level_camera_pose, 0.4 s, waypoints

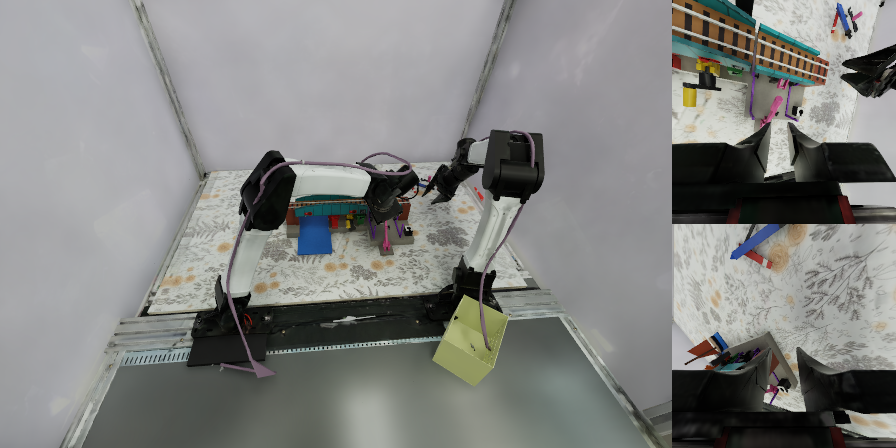R 337 626 809, -27 83 49, 78 48 -39, 39. L 158 579 652, 15 71 69, 89 -39 21, 28. Camera 707, 0 69 73, 100 0 0
R584656452473583549578548461039 L539645413515571569589461521028

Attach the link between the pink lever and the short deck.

R591655473502581558585529456039 L541642413534563570570434526029
